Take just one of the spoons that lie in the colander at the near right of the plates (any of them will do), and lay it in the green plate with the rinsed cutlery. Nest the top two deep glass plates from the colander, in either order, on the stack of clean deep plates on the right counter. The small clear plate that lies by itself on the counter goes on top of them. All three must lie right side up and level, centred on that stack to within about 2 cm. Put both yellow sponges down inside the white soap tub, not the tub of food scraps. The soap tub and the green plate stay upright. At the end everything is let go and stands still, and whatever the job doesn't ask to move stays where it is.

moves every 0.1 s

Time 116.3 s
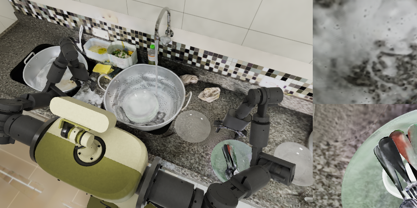C558 R588740354500600501592500462079e603702307 L398753436500600497593499464079e365718404

R493495503501494499500
R488490505502487498500 L501501499
R485487507502484497500 L501502498
R484486507502484497500e506479506
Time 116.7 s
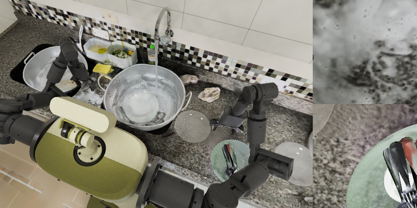C558 R584737356502600504597499476079e602700310 L398753436500600497593499464079e365718404

R483486508502484497500e508475504
R484485507502483497500
R483485508503483497500
R483486508503483497500
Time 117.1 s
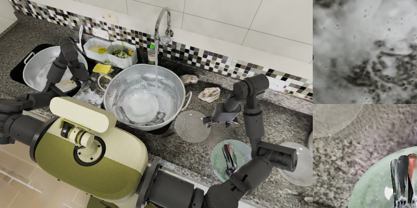C558 R576730360504600508600496501079e602692314 L398753436500600497593499464079e365718404

R483487508502483497500e503477506
R483486508502483497500e505474504
R485485508503483497500
R484486508503483497500
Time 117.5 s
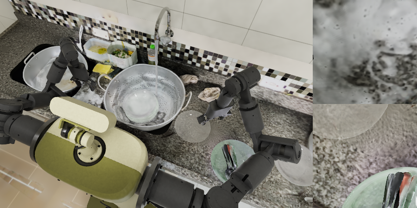C558 R567722364504599514595491530079e602683318 L398753435500600497593499464079e365718404

R483486507502483497500
R483486508502484497500e498479506
R483487508503484497500e500478504
R484486508503483497500
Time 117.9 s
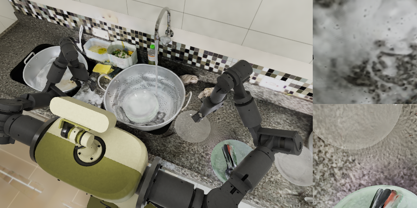C558 R559716368504598520583486553079e599675322 L398753435500600497593499464079e365718404

R483486508502483497500
R483486508503484497500
R485487507503485498500
R486489507502486498500e497485503
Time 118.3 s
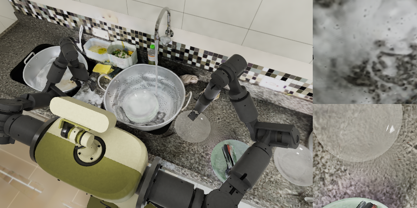C558 R551710371501597524568481571079e596671325 L398753435500600497593499464079e365718404

R493495504501493498500e499489501
hold
R502502499
R502502499
R502502499
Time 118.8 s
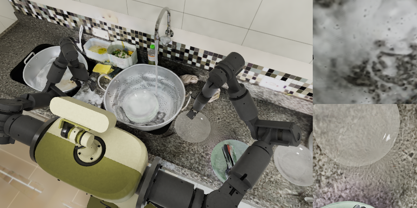C558 R550708372501597525564480574079e596668326 L398753435500600497593499464079e365718404

hold
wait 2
R497501501500498500500e500500500
R489505505499494501500e497501502
R478512510499489501500e493502505
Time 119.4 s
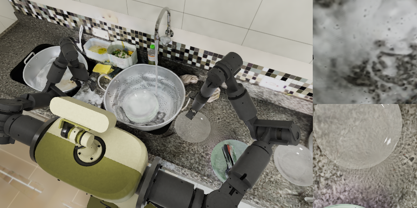C558 R547710374500597524559481578079e595668326 L398753435500600497593499464079e365718404

R467517515500484501500e490502508
R460522517500481501500e487501509
R454527519500478501500e484501510
R451531520501476501500e482502511
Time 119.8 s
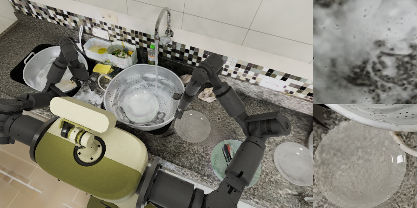C558 R529721382491597523532481593079e589669330 L398753435500600497593499464079e365718404

R450534520503475500500e481502512
R450536519504474499500e480501512
R453538519504474498500e479500511
R458538519506475498500e479500510
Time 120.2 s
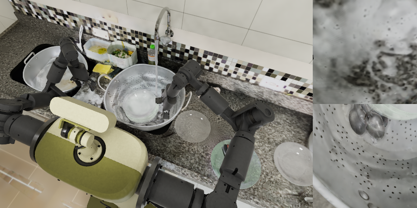C558 R508737391483596524492475596079e580669335 L398753435500600497593499464079e365718404

R463536519507477498500e481500509
R468533518507478497500e481499508
R473529517508480496500e482499508
R479525516508483496500e484499506
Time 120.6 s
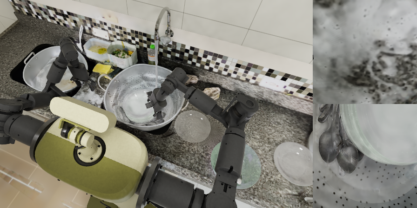C558 R495751399479594528461466585079e573669338 L398753435500600497593499464079e365718404

R484520513506486497500e487499505
R489514510505490497500e491499503
R494508505503495498500e495499502
R498503501e499500500
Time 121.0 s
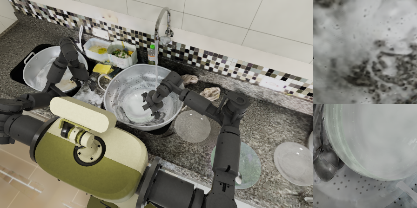C558 R491756402479593531449462577079e569669340 L398753435500600497593499464079e365718404

hold
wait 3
R500506500499500500488
R501512500499500500488
R501514500499500499491
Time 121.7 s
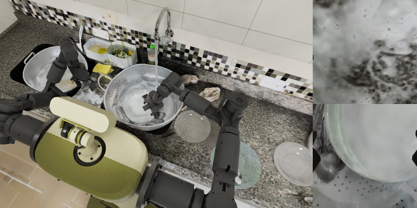C558 R492759403479593531449463578065e568671340 L398753435500600497593499464079e365718404

R501512500
R500512499498500499485
R501513499498499499485
R500514499499500500489
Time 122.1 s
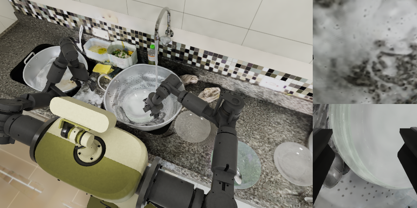C558 R492764403480594529448465578047e566673340 L398753435500600497593499464079e365718404

R501514500498500499500
R501514499
R500512499
R500513500499500499492
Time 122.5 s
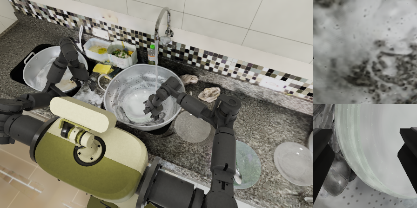C558 R493770403482595527448467579047e565677340 L398753435500600497593499464079e365718404

R500514501498500499492
R499514500499500500493
R499514500499500500500
R500514501
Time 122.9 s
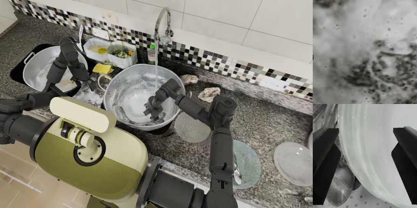C558 R493776403482595525447469579039e563680340 L398753435500600497593499464079e365718404

R499508500
R498507501e495511499
R498511502e493514499
R499511501
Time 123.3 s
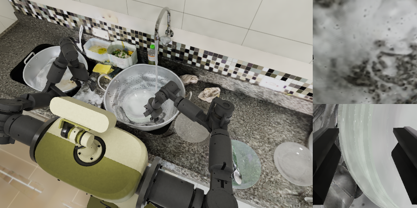C558 R493781404482595525447469579039e561684340 L398753435500600497593499464079e365718404

R498510502
R497512503
R499507500499500499492
R502500497499500499492
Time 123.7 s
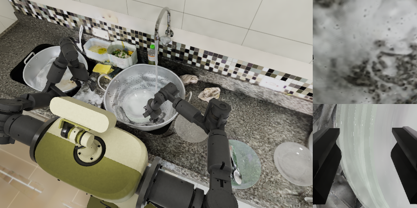C558 R492784404483595524447470579035e559686340 L398753435500600497593499464079e365718404

R503498496500500500485
R503498496500501500489
R503498496500501500484
R503498496500500500490e507505497
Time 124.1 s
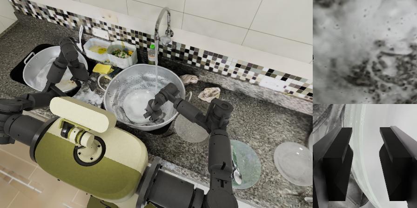C558 R492782403482595525447469579017e561686340 L398753435500600497593499464079e365718404

R502499498500500500480e505506497
R502502498500501500486
R502502498500501500489
R502501498499501500489
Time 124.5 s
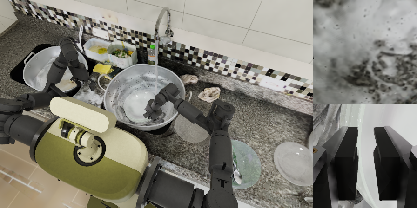C558 R492782403482595526446468578011e562687339 L398753435500600497593499464079e365718404

R502501499499501500489
R503494498
R503486496
R505487494
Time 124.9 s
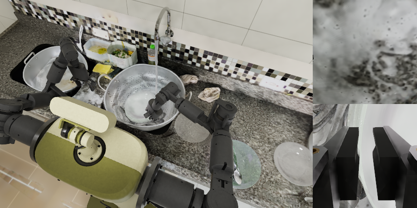C558 R493779401482595525446469579010e563686339 L398753435500600497593499464079e365718404

R506490492
R505499495
R503506498
R501504499500500500521
